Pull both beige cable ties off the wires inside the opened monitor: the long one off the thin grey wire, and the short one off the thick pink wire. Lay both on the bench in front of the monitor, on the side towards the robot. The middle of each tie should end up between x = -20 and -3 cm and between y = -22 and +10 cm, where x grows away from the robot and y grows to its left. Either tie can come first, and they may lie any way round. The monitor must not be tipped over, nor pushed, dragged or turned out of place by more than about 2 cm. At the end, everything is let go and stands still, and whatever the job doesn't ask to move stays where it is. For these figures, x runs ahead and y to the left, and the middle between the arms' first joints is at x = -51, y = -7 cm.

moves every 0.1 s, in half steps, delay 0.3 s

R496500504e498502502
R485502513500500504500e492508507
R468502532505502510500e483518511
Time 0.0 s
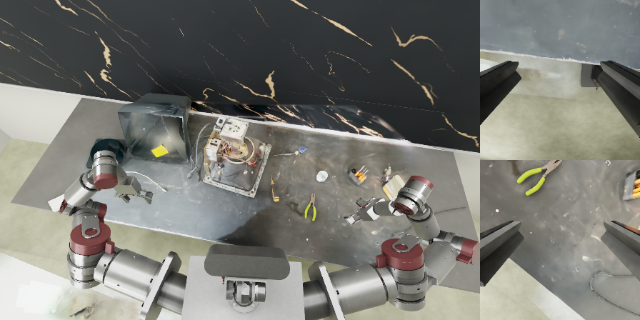C559 R623768347499595530580483557082e668725306 L392769359500600498600500493082e351721337

R451504547505502514500e471526518
R436504560507502516500e460532527
R422502571509502517500e450536531
R413502580509502519500e438540532
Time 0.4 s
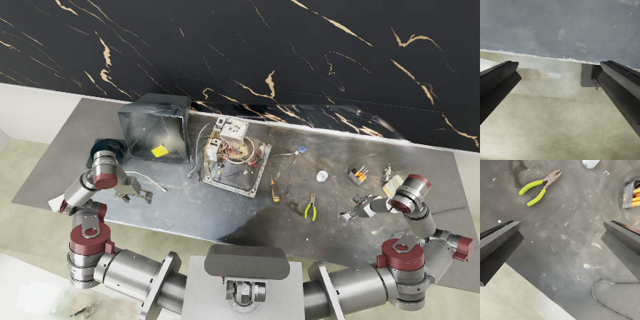C559 R618768353495594533581484556082e665727309 L392769359500600498600500493082e351721337

R405504586509502519500e428542533
R400506589509502517500e418540533
R394508589509502515500e408538534
R389512585509502513500e400534531
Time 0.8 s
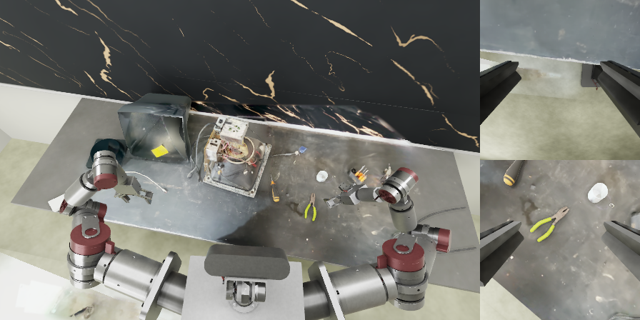C559 R602769370484590541584491553082e654734315 L392769359500600498600500493082e351721337

R385514578509500509500e392530527
R380516570508498503500e385524521
R380516562508498499500e381516518
R379514552510496495500e380510508
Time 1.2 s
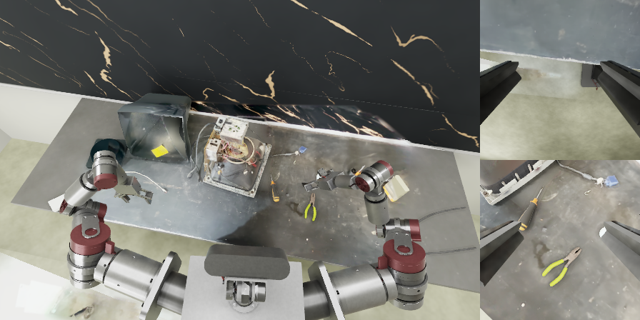C559 R580770389476584548586495551082e634742322 L392769359500600498600500493082e351721337

R378512540511492491500e382506500
R380508528513490487500e385500491
R383502518513488485500e391494485
R386494507515486483500e397490481
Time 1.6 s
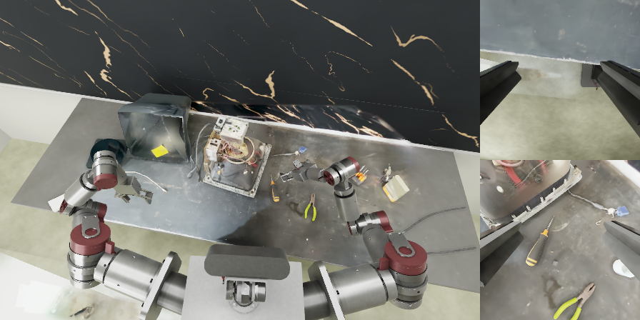C559 R553773405478580556584487552082e607745324 L392769359500600498600500493082e351721337

R392488499517486481500e404486476
R397484495517484481500e414484474
R407478490517484483500e424484471
R419478485515486483500e434484470
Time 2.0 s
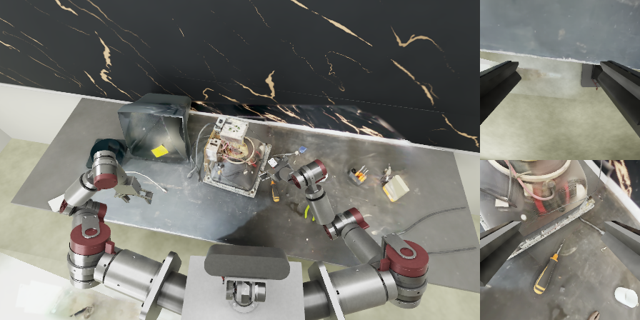C559 R531771408484575564577469556082e586743321 L392769359500600498600500493082e351721337

R431478484513488485500e446484473
R441480484511490489500e459488479
R459486487507492491500e471492484
R477494491504494494500e483494489
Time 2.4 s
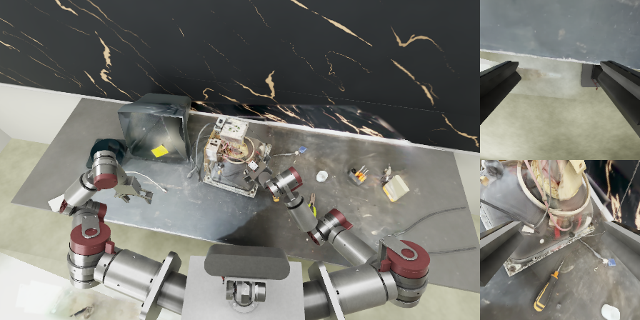C559 R516766407486569571567454558082e573740316 L392769359500600498600500493082e351721337

R492502495e494498496
R500508496
R502508498
R502508500
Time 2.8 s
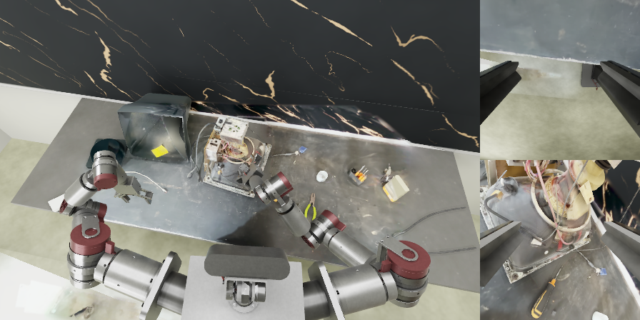C559 R508762406486565575561447558082e567739313 L392769359500600498600500493082e351721337

R502508498
R504508498
R502506498
hold
hold
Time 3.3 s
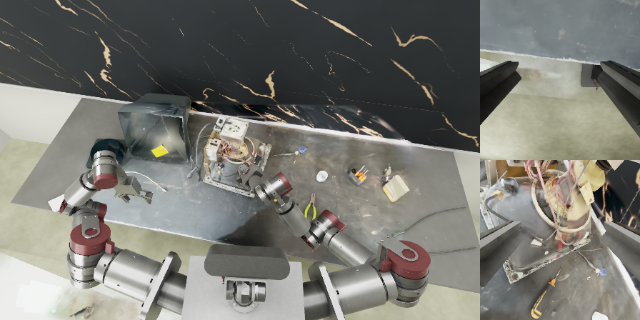C559 R508762406486565575561447558082e567739313 L392769359500600498600500493082e351721337

R505506510504504500500e504506498
R510518529516508501500e515522491
R515532545526508502500e533540480
R513546543532502504500e544550473
R500552528532496504500e548552467
R493554509524492502500e540542469
R490538497514492499500e527526480
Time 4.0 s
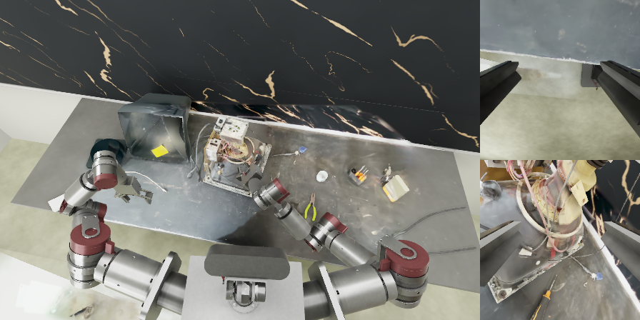C559 R509766413488553584566441547082e571743311 L392769359500600498600500493082e351721337

R498518496506496498500e511510491
R500504498
hold
hold
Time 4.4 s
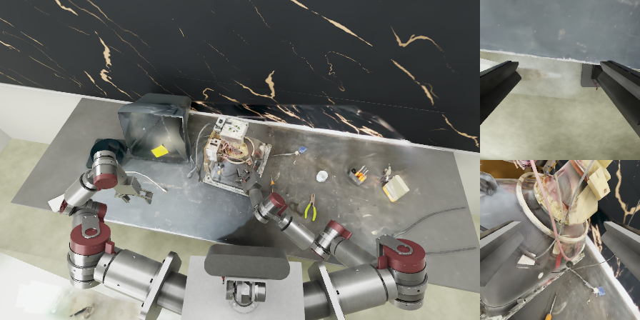C559 R507774415483540590565435540082e578751306 L392769359500600498600500493082e351721337

hold
R498498500e498498500
R496490502e496496502
R496488502e494496502
R496494500e498498500
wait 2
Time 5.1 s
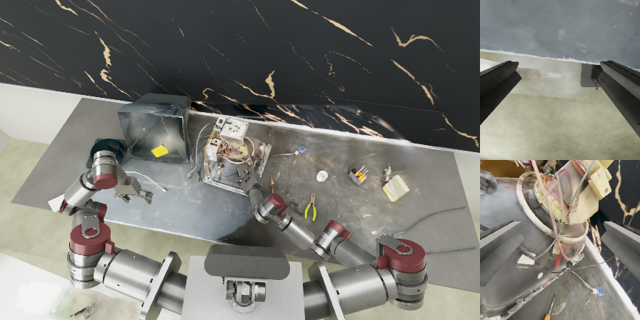C559 R507774415483539590564435540082e578751306 L392769359500600498600500493082e351721337

hold
hold
R500500500500500500460
R500500500500500500460
R500500500500500500460
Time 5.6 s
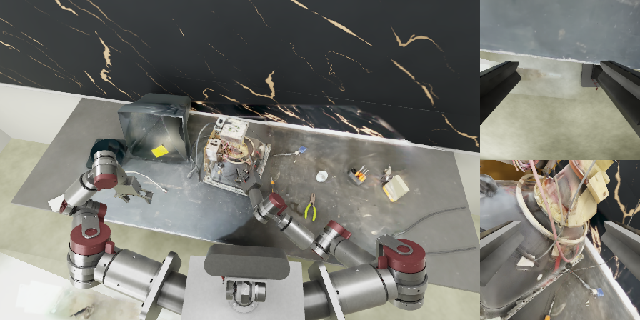C559 R507774415483539590564435540082e578751306 L392769359500600498600500493082e351721337

R500500500500500500460
R500500500500500500463
R500500500500500500477
hold
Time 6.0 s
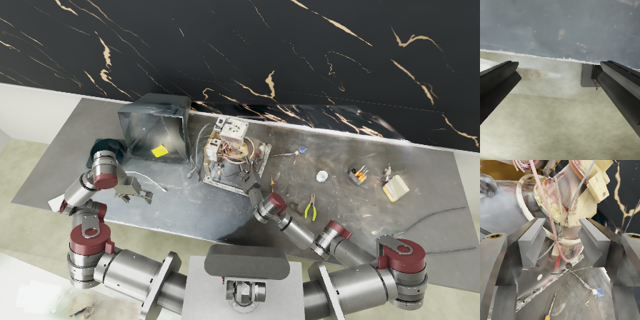C559 R507774415483539590564435540031e578751306 L392769359500600498600500493082e351721337

hold
hold
hold
R500496500
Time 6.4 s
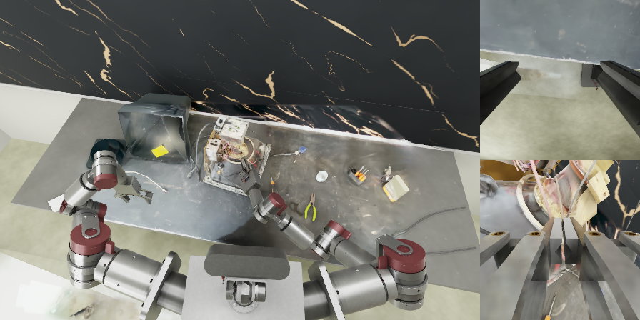C559 R507774415483539590564435540002e578751306 L392769359500600498600500493082e351721337

R500492500
R500492500
R500492500e509494519
R500490502e512494525
R500486504
R502486496
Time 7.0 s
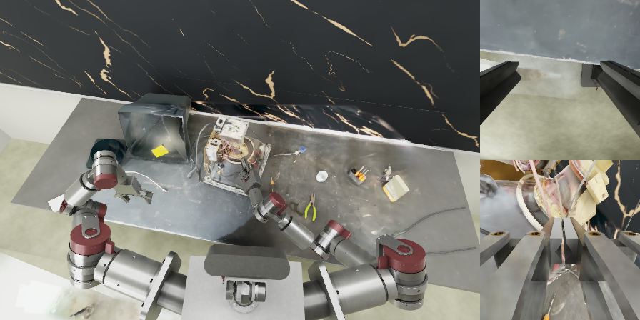C559 R507773414483540590564435541002e578750307 L392769359500600498600500493082e351721337

R503488490
R503488488e511500511
R503488486e511498515
R510474467
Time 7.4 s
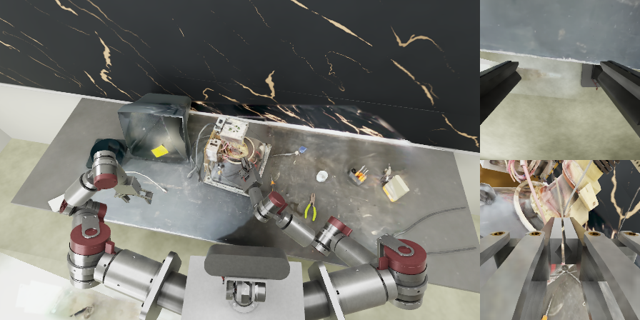C559 R507769414483539591564435540002e579750309 L392769359500600498600500493082e351721337

R515462447
R516462439
R518464439
R510480465e508502505
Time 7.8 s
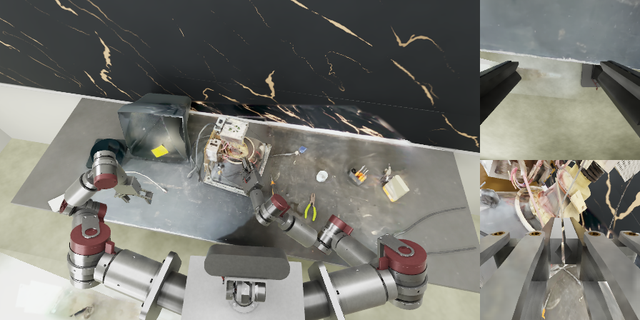C559 R508764408483539591564435540002e581750310 L392769359500600498600500493082e351721337

R501498490e507496514
hold
hold
hold
